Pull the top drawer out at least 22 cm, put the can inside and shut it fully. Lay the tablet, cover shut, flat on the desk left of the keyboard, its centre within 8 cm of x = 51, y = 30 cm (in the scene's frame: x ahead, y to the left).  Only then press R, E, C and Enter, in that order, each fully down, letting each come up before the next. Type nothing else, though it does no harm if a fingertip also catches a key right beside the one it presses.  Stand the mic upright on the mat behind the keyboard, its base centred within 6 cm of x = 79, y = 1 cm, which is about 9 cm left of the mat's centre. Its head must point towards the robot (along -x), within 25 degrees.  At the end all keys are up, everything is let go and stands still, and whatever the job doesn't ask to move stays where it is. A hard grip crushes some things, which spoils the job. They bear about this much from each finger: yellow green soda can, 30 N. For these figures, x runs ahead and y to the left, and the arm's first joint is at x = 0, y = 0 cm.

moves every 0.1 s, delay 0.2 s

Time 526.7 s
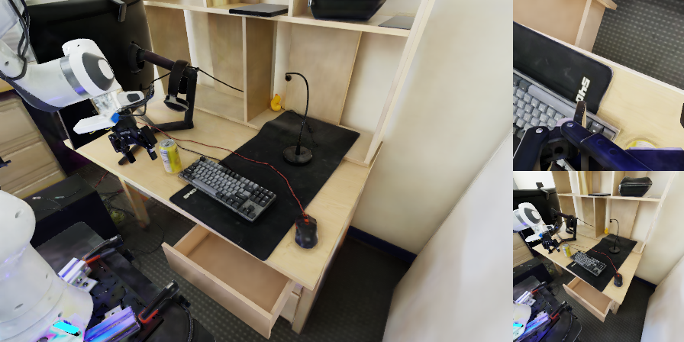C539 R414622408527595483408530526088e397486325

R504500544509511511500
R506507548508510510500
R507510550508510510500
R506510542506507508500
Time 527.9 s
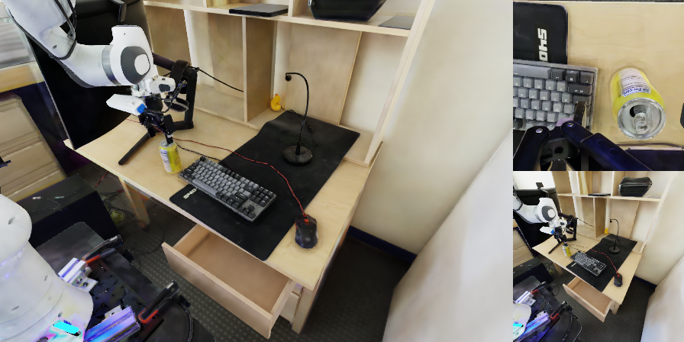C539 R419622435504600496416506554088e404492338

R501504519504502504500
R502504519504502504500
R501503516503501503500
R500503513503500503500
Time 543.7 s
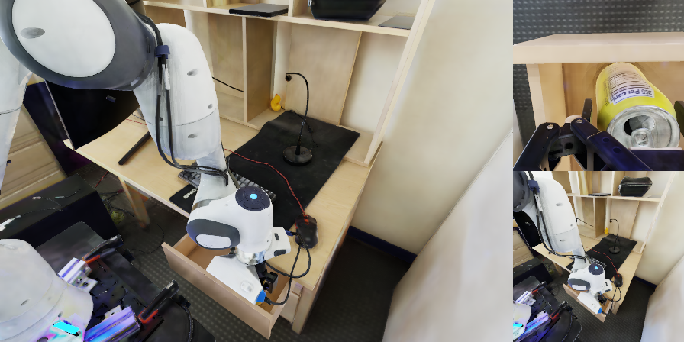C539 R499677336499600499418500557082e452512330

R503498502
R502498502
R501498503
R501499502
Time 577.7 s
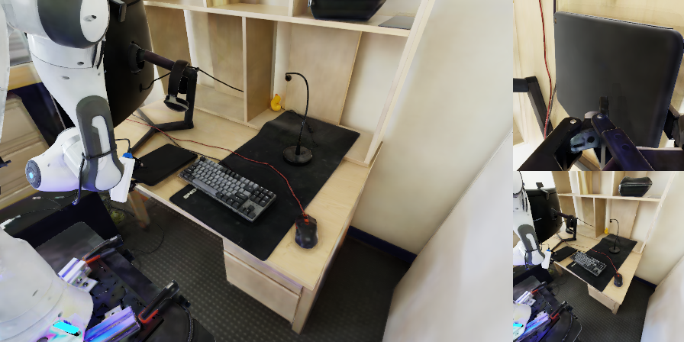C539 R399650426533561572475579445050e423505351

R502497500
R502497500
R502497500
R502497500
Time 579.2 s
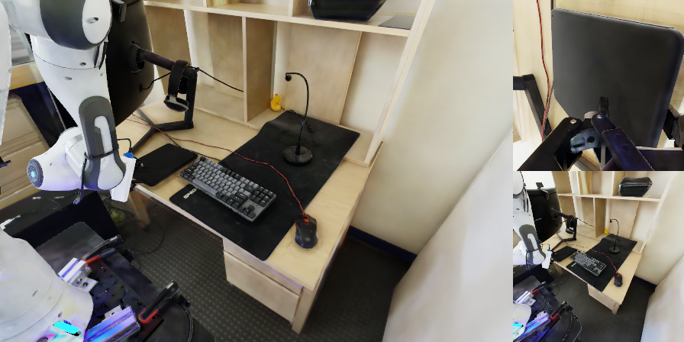C539 R398651427531562572475579444050e424505351

R494500486497501501500
R492500480496501502500
R491500476495501502500
R493495474493501503500
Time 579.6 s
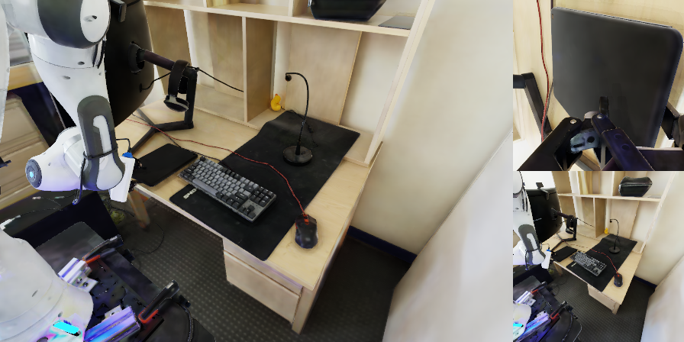C539 R398650426531562572475579443050e423505350

R495490474491501504500
R503477478486499506500
R509466481481497507500
R519461486479498506538
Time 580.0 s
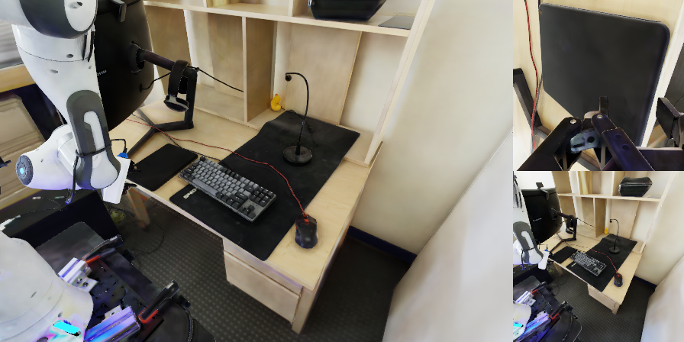C539 R394649420526568568473573437050e420500345

R525458493479500505538
R530468499481505502535
R533480503483509500526
R538494505483512498517
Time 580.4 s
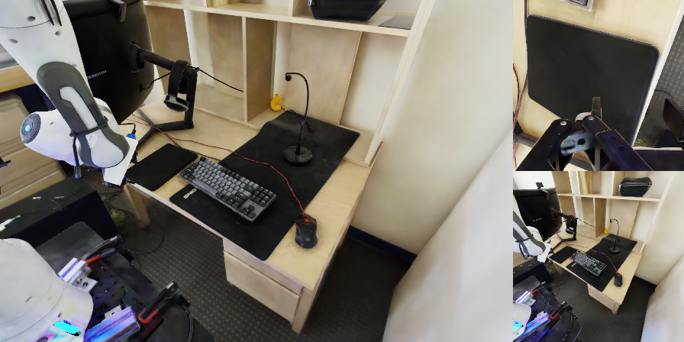C539 R399640415521582554472558423062e413491333

R540503504483514498507
R541509504482515498500
R544512503481516496500
R531514502485512497500
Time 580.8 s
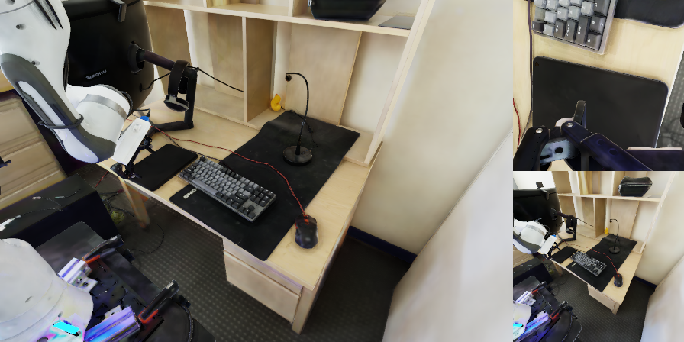C539 R413633417530589535463545418088e408488328

R529519500484510500500
R532523498483511502500
R533524498482511503500
R536527497482510506500
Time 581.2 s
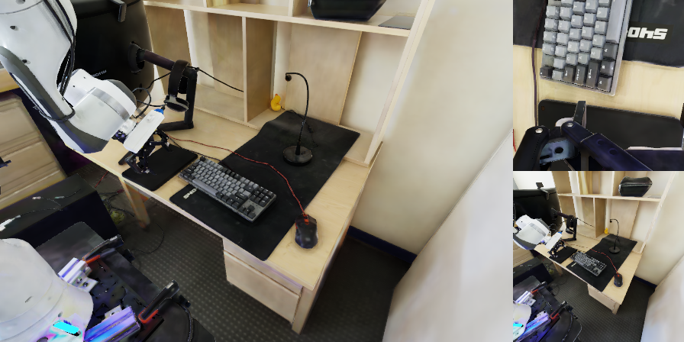C539 R424632418539590522457538418088e410488329

R537530495482509508500
R538532493482508510500
R528531494485506509500
R522530494486505510500e534524521
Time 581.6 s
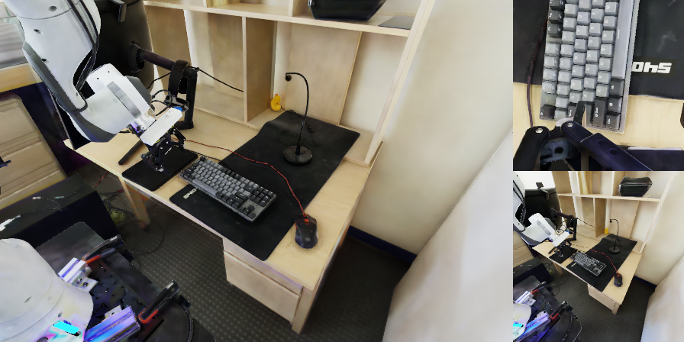C539 R436634418541591506449528418088e416491332

R517529494487505509500e529523520
R515526493488505508500
R511524493489504507500
R507524493489503507500
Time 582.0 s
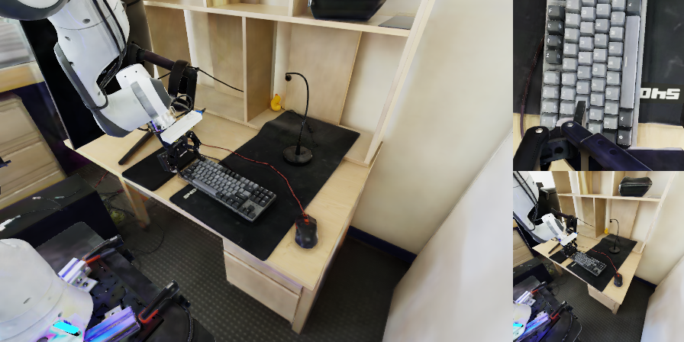C539 R447638417536593495445517418088e424495335

R504523493490503507500
R503522493491503506500
R503522493491503506500
R503522492491503506500
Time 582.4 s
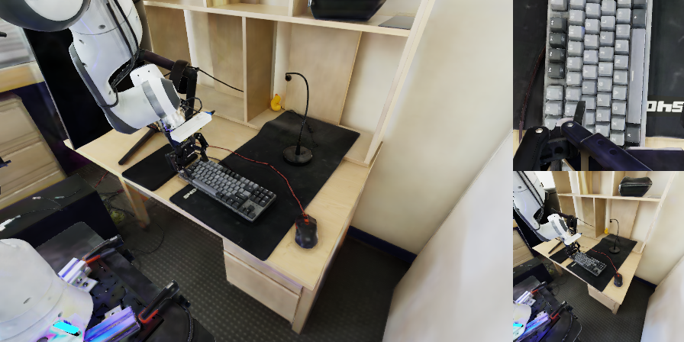C539 R452639417533594488443510419088e428498337

R503522491491503506500
R500521491492503506500
R497521492493503506500
R495520492494503505500
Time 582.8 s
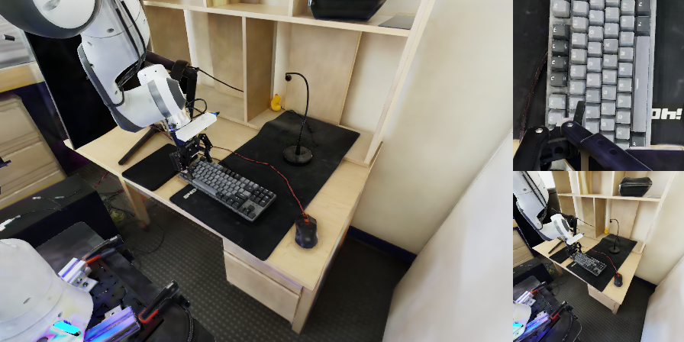C539 R455640417532594485442507419088e430500338

R494519491494502505500
R494518491494502505500
R494518491494502505500
R495516493495502504500
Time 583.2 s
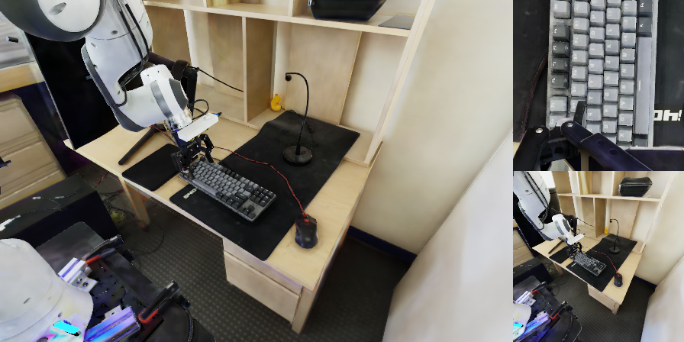C539 R456641417531594485441507419088e431500338

R496512497496501503500
R497507500
R498501501
R499498501
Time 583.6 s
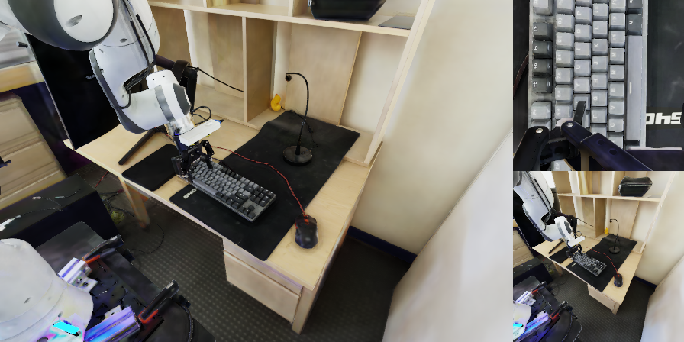C539 R455645415527594479440500420088e433503340

R500496500
R501497499
R501497498
R501497498
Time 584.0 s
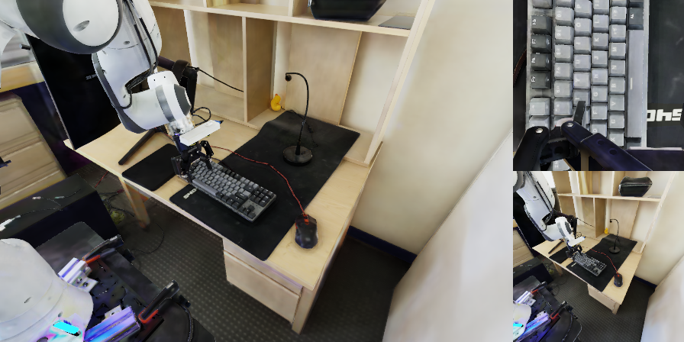C539 R454646416526594479440499420088e434504341

R501497498
R501497498
R501498498
R500498498
R500499497
R499500497
R499501497
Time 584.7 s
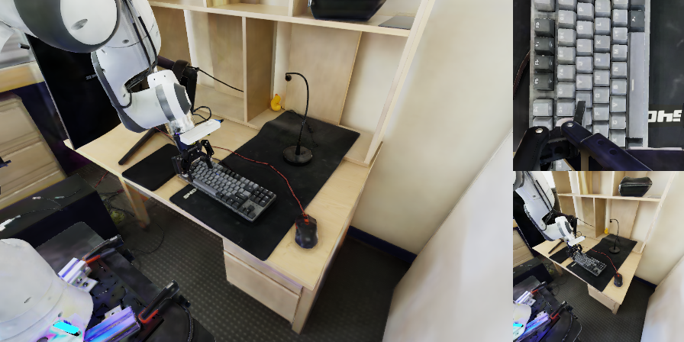C539 R455645416527594479440499420088e434504341

R499501498
hold
hold
hold
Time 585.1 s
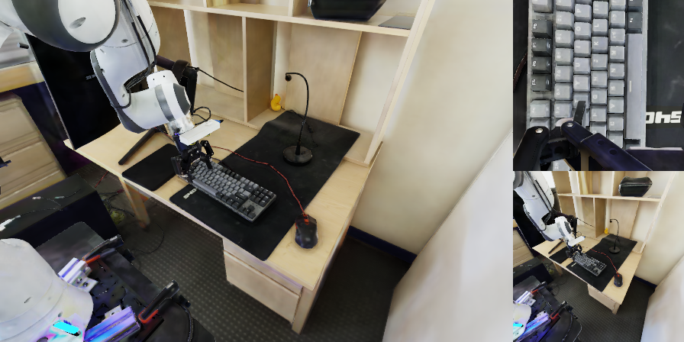C539 R454645415527594478440499420088e433503341

hold
R499506502
R499512503
R499515504
R498518505
R498519506
R499517508
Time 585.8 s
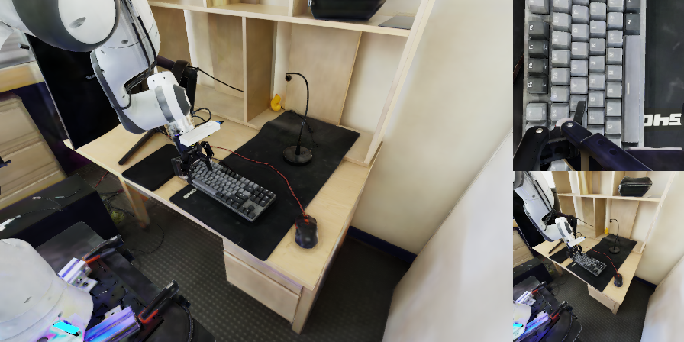C539 R454646414527594477440498420088e433504341

R501517509
R501517511503500499500
R502517512504500499500
R501517513504501499500
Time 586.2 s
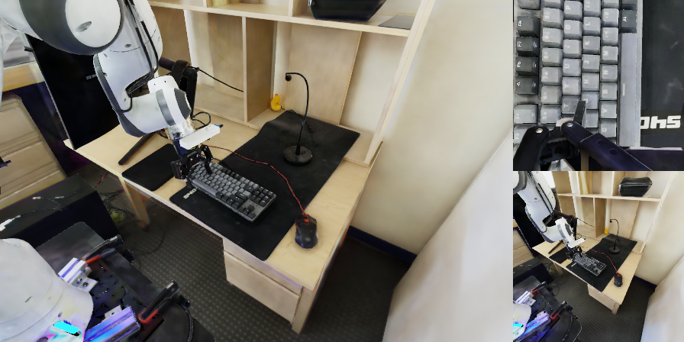C539 R454649413526593476440496420088e434505342

R501515512504501499500
R501513513503501499500
R501511513503501499500
R501510513503501499500
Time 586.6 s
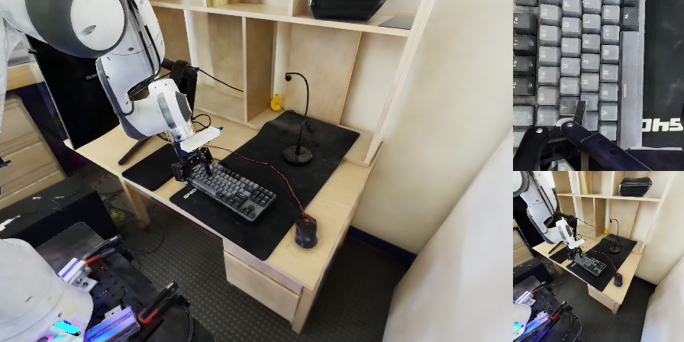C539 R454651412526594476440497420088e435506343

R502509513503501499500
R502509512503501499500
R501509510503501499500
R500508507
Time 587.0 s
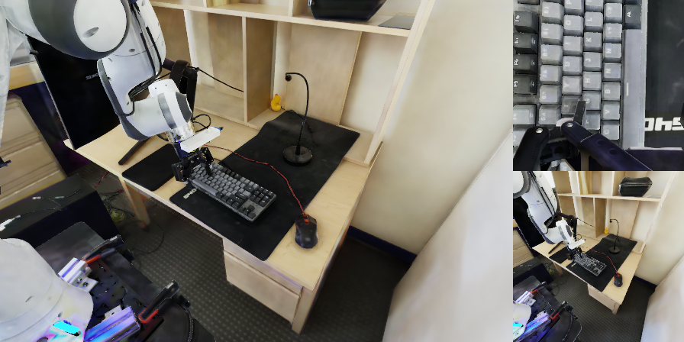C539 R454651414527594477440498420088e435506343

R500505504
R499504502
R499504501
R499504500
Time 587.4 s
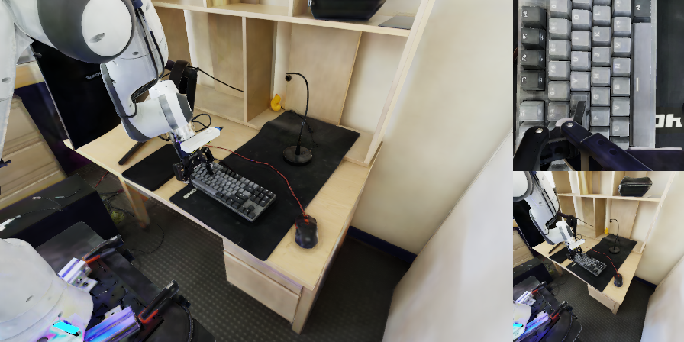C539 R454652416528594479439500420088e436507344

R499504500
R499504500
R499504500
R499504500
R499504500
R499504500
R499504500
R499491500
R499479500
R492479504
R485481506
R485484503
R489490498
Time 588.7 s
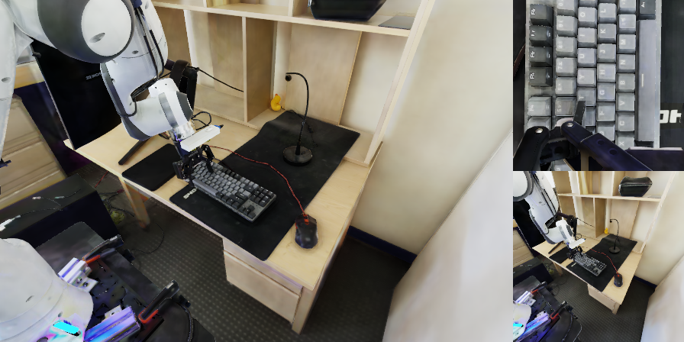C539 R454651418528594480439501420088e436507344

R493496495
R496496494
R497499493
R498501494
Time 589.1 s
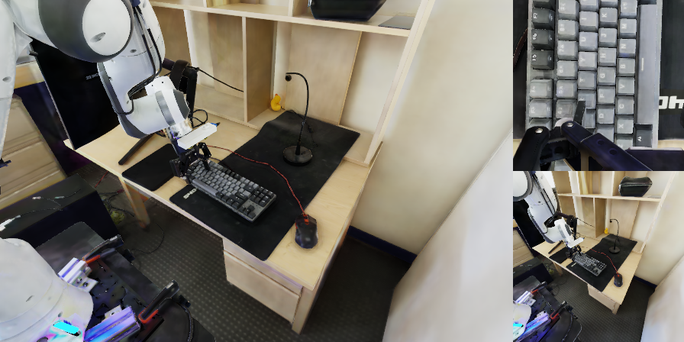C539 R451651420528594481441501420088e435507345

R499500495
R499501496
R500502496
R500503496
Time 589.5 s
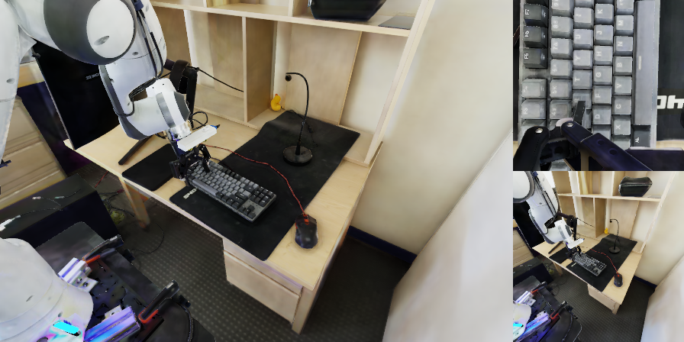C539 R451652419527594481440500420088e436508345

R500505496
R500505496
R500505495
R500505495
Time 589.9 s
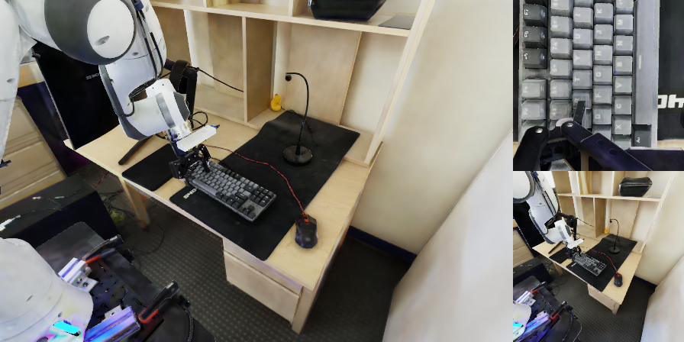C539 R450652419527594481439501420088e435508346

R500505495
R500505495
R500505495
R500505495
R500505495
R500505495
R500505495
R500505495
R500505495
R500505495
R500493495
R500481495
R496481482
R492482470
R489483461
R488485458
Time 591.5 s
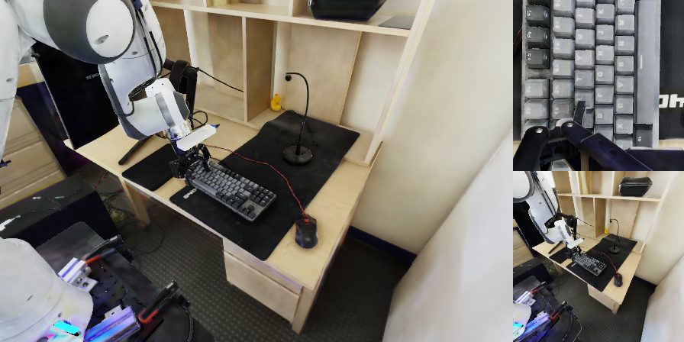C539 R451652419528594481439502420088e435508345

R489485463
R492490472
R494494480
R496494485
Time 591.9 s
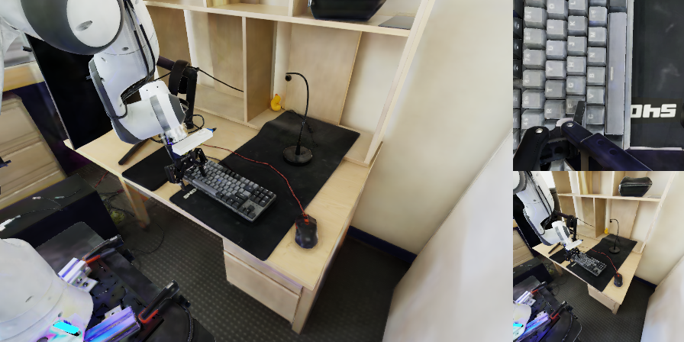C539 R449651412527594480440500420088e434505343

R498496488
R499498489
R499499490
R499501490
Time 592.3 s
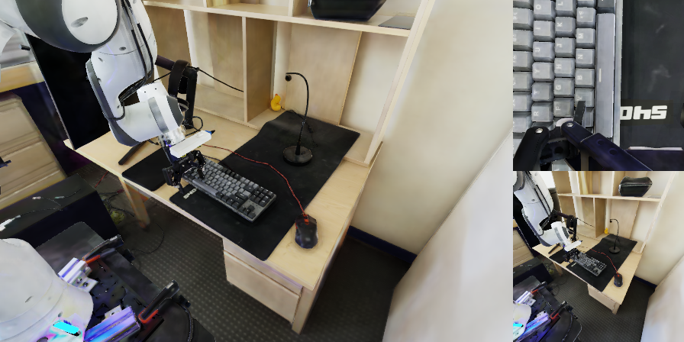C539 R448652410527594479440500420088e433504342

R499503491
R499504491
R499506491
R499505491
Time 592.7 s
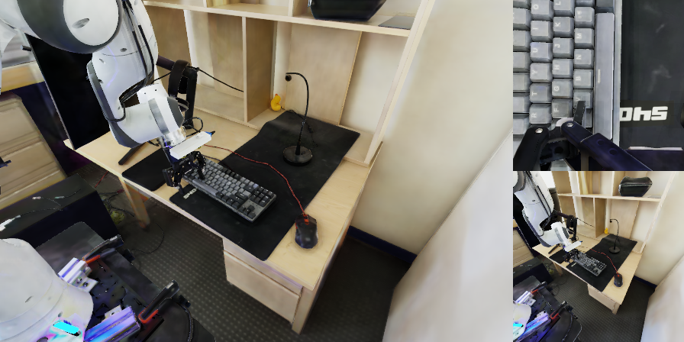C539 R448653410527594480440500420088e433504342

R499505491
R499505491
R499505491
R499505491
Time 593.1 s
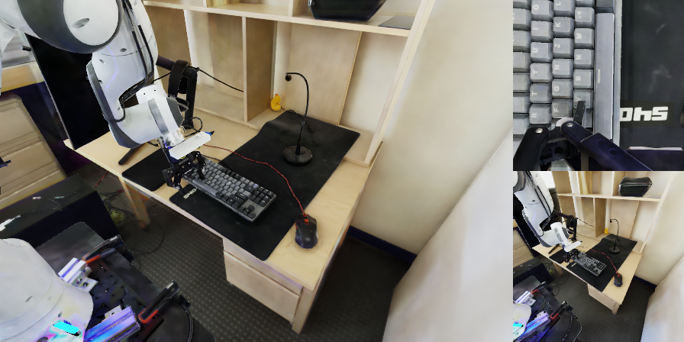C539 R448653410528594480440501420088e433504342

R499505491
R499505491
R499505491
R499505491
R499505491
R499505491
R499505491
R499505491
R499491491
R499477491
R512477483
R525478475
R534482468
R537486463
R538488462
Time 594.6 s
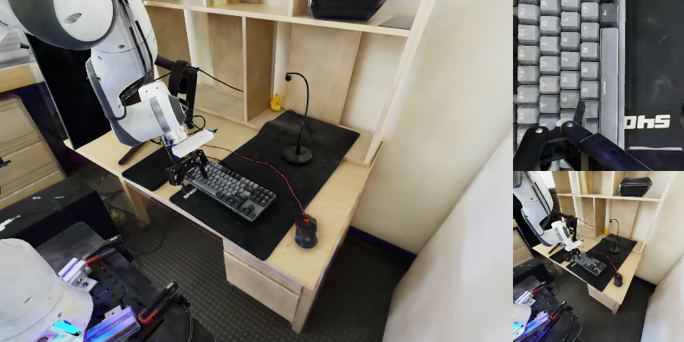C539 R452650408528594480439501421088e433503340

R537488464
R538488465
R538488465499497500500
R537488466499497499500
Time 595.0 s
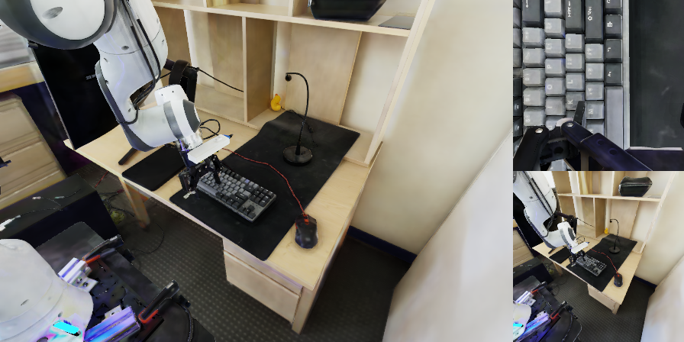C539 R464650401526594479437500422088e436501335

R537488466499497499500
R534488469499497499500
R529488472499496500500
R524488475499496500500
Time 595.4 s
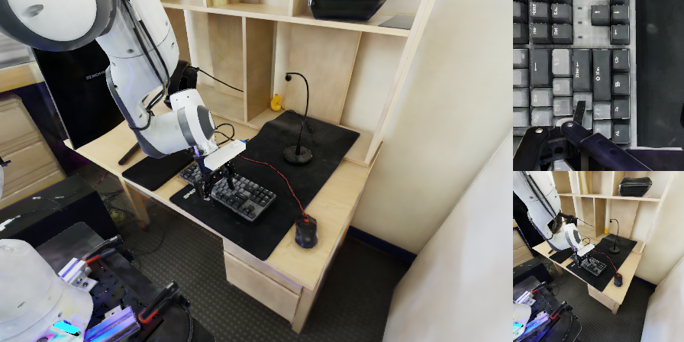C539 R477650393526594479437500422088e438501331

R517488481499497500500
R509493486499497499500
R504497491499497499500
R501497493499497499500
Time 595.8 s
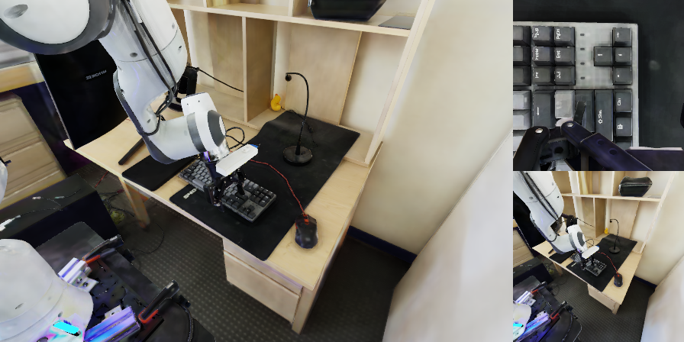C539 R484650388526594479438500422088e440501329

R499500494
R498503495
R498502495
R498503496
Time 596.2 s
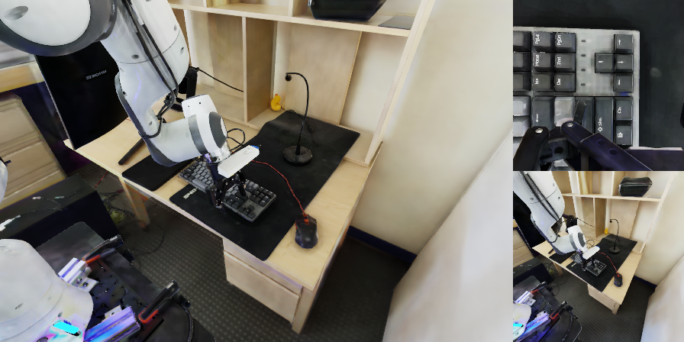C539 R485651387527594479439500421088e440501328

R498503497
R499503497
R498505497
R498505497
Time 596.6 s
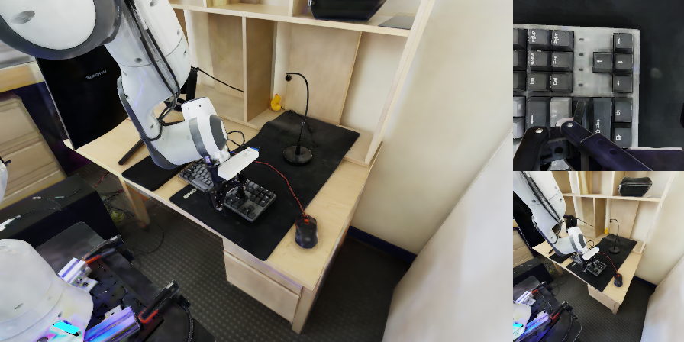C539 R485653387528594479440500420088e441502329

R498505497
R498505497
R498505497
R497505497
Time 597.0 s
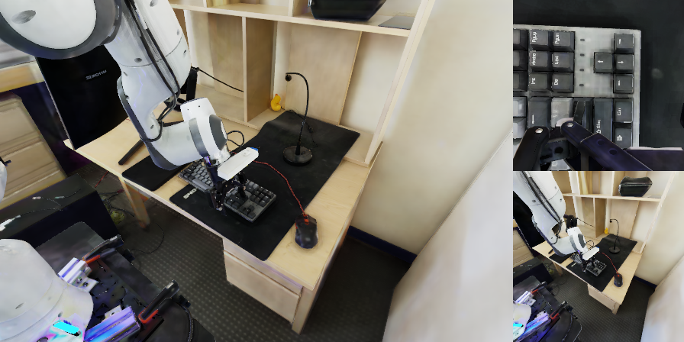C539 R485653387529594479440500420088e441502329

R498505497
R498505497
R497505497
R497505497
R497505497
R498505497
R498505497
R497505497
R499485498500507502500
R500466500500513502500
R503459506502520502500
R506454509502522501500
R507460512502523500500
R507470513503525501500
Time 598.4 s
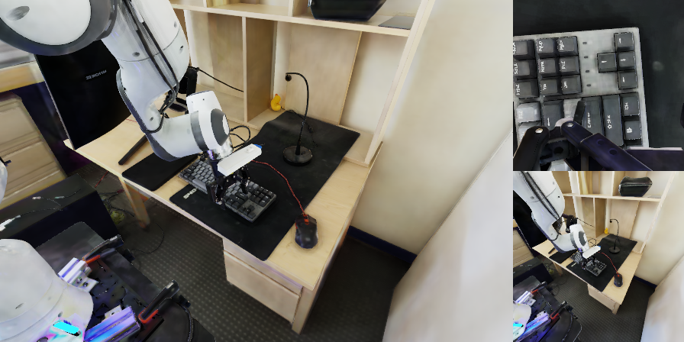C539 R486650389524595479431502427088e440501329

R506477514503526501500
R506482516504527502500
R505485519504527503500
R504487521504528503500
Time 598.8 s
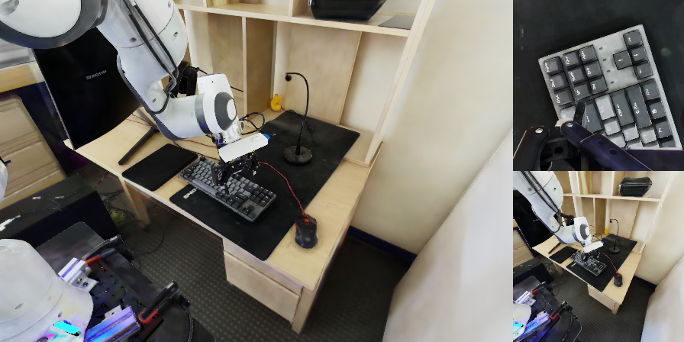C539 R490640396520596480415507448088e438500328

R504487523504527504500
R503487524504527504500
R503486524505527504500
R503486524505527504500
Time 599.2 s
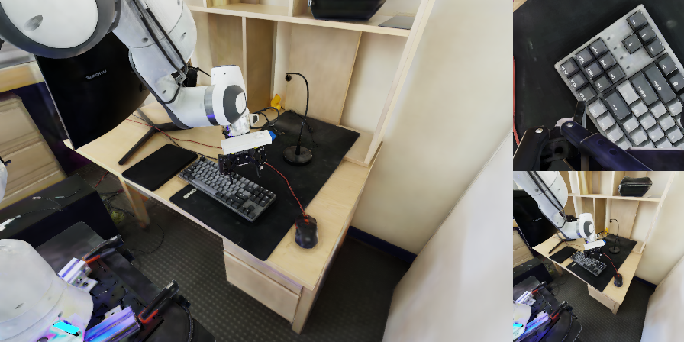C539 R494638403514598483404509473088e441502330

R503486524505527504500
R504486523504527504500
R504486523504527504500
R504485524504527504500
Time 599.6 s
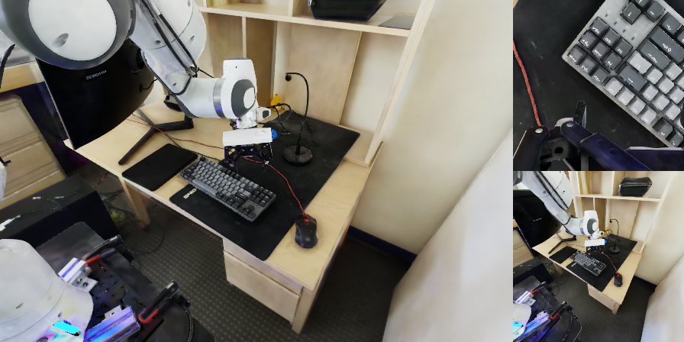C539 R497635411508599488400508501088e443505331

R504485524505527504500
R504485524505527504500
R505485524505526504500
R505486524505526504500
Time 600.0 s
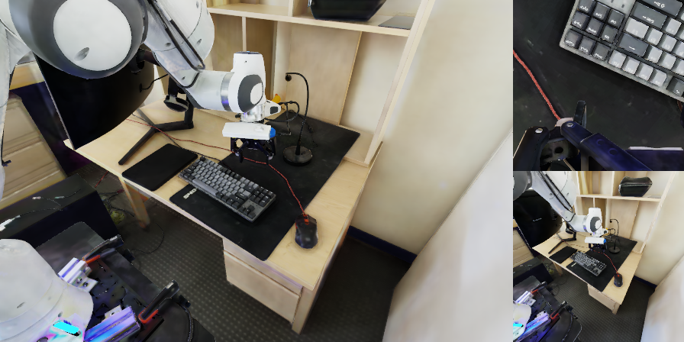C539 R501633419505600494404506528088e445508334

R507489525506526501500
R508492526506525499500e495504514
R511496527506524495500
R513500528507524492500
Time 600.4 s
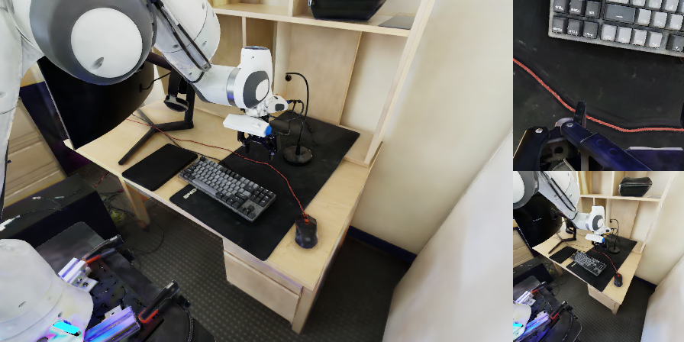C539 R504631426504600499415504552088e446510336

R514502529507523491500
R517503527506523489500
R520503526506523488500
R521503526506523488500
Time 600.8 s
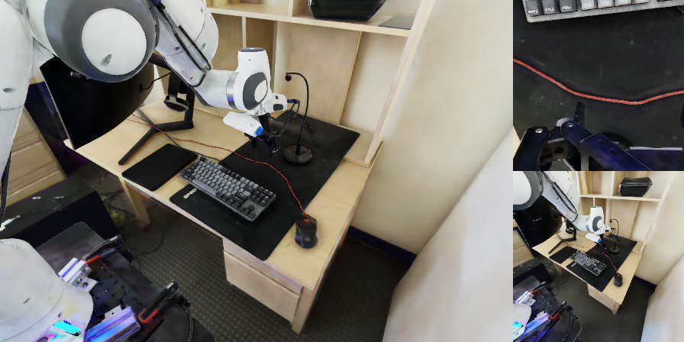C539 R509633434513599505431506572088e445513342

R522503527506522488500
R522503527506522487500
R523503527506523487500
R524504527506523487500
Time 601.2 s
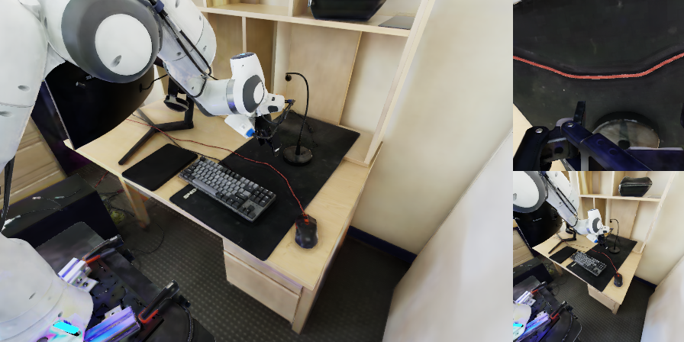C539 R515635442527596506450508586088e442517349

R524504528506523487500
R526504528506523487500
R525504526506522488500
R523503522505520489500
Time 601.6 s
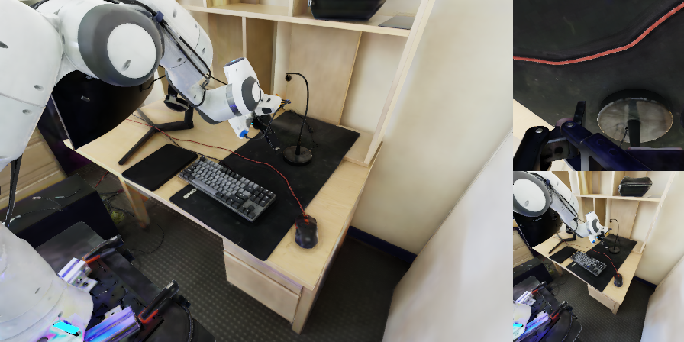C539 R520638449539592505470508595088e440523357

R521502517503517491500
R516499509501512494500
R514497506500511495500
R513496503500511496500
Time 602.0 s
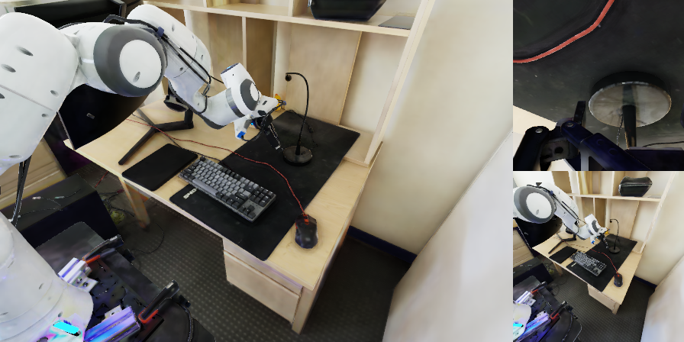C539 R525640457550586503489503599088e437532365

R513496502500511496500
R511497502500510496500
R510498502500510496500
R510498501499509497500
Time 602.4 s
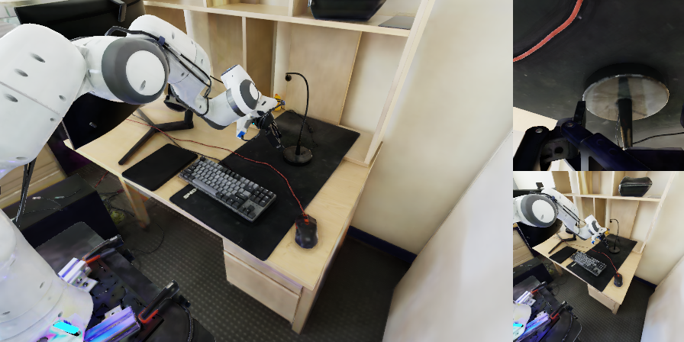C539 R528641460555584501497501600088e436538368

R509497500499509497500
R507496497499507498500
R506496495498505499500
R505495493498504500500
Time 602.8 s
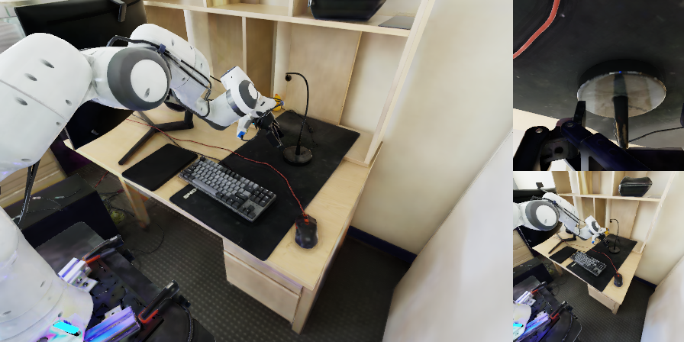C539 R530642463558581499503499600088e435543370

R504495492498504501500
R503494491498504501500
R503495491498504501500
R502496492498503501500
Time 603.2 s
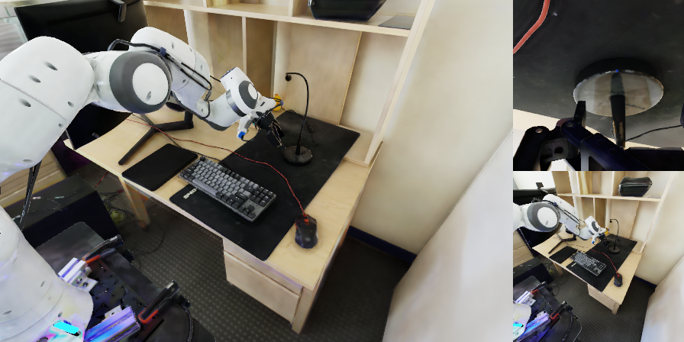C539 R530642464559580499504498600088e435544371

R500497494
R499498496
R499499498
R498499499
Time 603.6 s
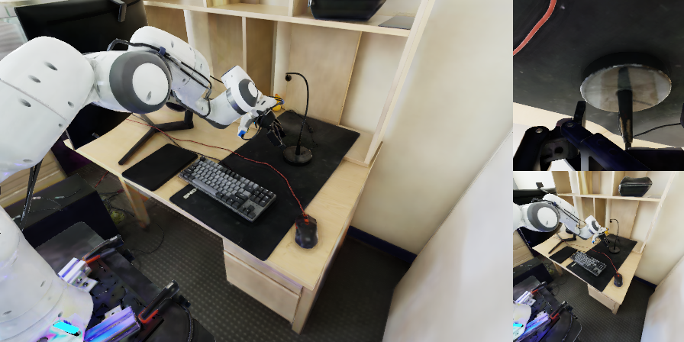C539 R531641462560580496507500600088e435544371

R498500499
R497500500
R497500500
R497500500
